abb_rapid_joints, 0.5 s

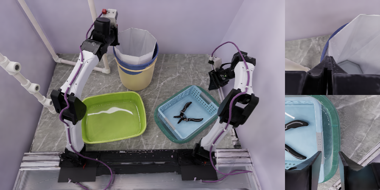R joints -25 110 103 -77 -27 -56, 355 -412 157, 28 38 -88, 57 -81 -17, 31. L joints -20 115 125 -32 -6 -7, 544 117 336, 90 -22 -36, -21 -97 7, 2. Camera -170 16 954, 51 -4 -86, -2 -100 3
T_ROB_R: MoveAbsJ [-24.7,110.1,103.2,-76.9,-27.2,-55.6], vmax, fine, tool0;
T_ROB_R: g_MoveTo 30.8;
T_ROB_L: MoveAbsJ [-20.2,115.2,125.0,-31.7,-6.3,-6.8], vmax, fine, tool0;
T_ROB_L: g_MoveTo 2.2;

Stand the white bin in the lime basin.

T_ROB_R: g_MoveTo 31.2;
T_ROB_L: MoveAbsJ [-20.3,116.4,127.5,-31.0,-6.1,-7.4], vmax, fine, tool0;
T_ROB_L: g_MoveTo 0.0;
